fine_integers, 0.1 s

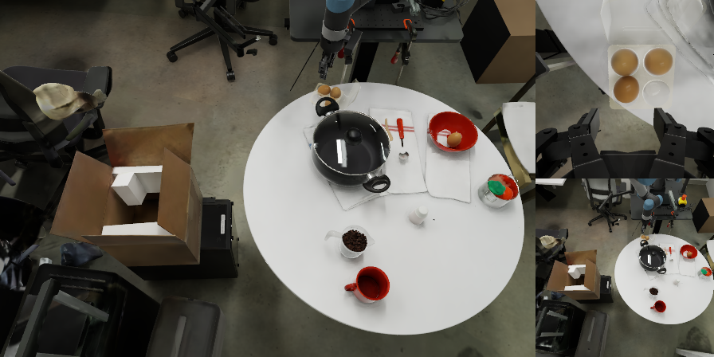R 286 -101 135, 0 0 -100, 90 -43 0, 54. Camera 1234 -305 1106, -47 0 -88, 0 100 0
28627,-10116,13472,-26564,-16771,7,5391

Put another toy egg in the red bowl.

28593,-9976,12936,-26687,-16543,23,5431
